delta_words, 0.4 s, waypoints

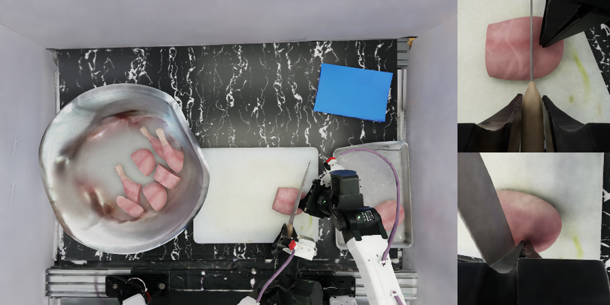R 217 796 -170, -29 95 8, 91 30 -30, 0. L 174 782 -246, 27 53 81, 96 -4 -29, 20. Camera 852, -1 100 -2, 100 1 0

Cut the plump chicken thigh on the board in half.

R right 1 down 8 near 1 tipright 1 L left 12 down 29 away 5 tipnear 2 tipleft 3 close 20
